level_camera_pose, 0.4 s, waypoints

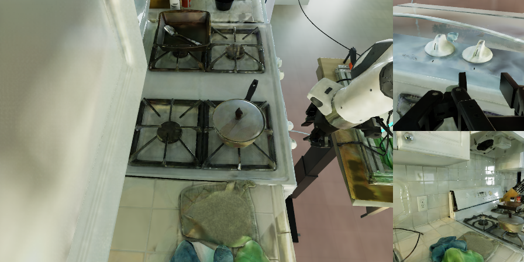R 332 660 414, -6 96 28, 2 28 -96, 42. Camera 715, 0 85 53, 100 1 0
R583665353494596528502528404042

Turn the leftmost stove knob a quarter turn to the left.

R586665354495596528501528404043
